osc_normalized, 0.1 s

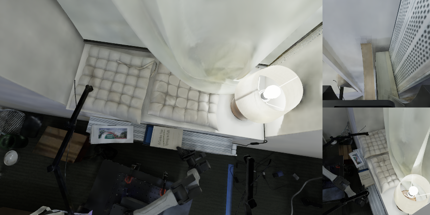R 404 -145 -151, 71 70 -9, -9 -4 -100, 50. Camera 364 -45 1046, 22 8 -97, 33 -95 0

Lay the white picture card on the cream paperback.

[0.008, -0.013, 0.001, -0.017, -0.012, -0.008, -0.36]
